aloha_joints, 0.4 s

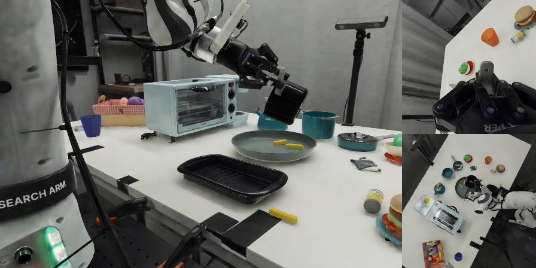R joints -10 6 26 -135 -81 116 8, 557 -38 225, 41 -78 -47, -72 4 -69, 25. Camera -63 -396 279, 67 70 -26, 72 -70 -4
[-0.166, 0.103, 0.455, -2.350, -1.413, 2.028, 0.132, 0.29]

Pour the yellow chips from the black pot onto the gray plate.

[-0.050, 0.381, 0.415, -2.275, -1.827, 1.689, 0.213, 0.00]
